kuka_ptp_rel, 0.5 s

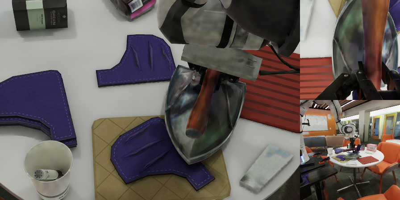R joints 4 36 -6 -115 7 152 13, 605 -24 125, 2 -1 -100, 36 93 0, 31. Camera -14 191 871, 60 -9 -79, -5 -100 8

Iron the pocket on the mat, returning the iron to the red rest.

PTP_REL {A1 5.73, A2 -4.31, A3 0.58, A4 -8.29, A5 -0.97, A6 4.30, A7 6.26}
GRIP(0.0)
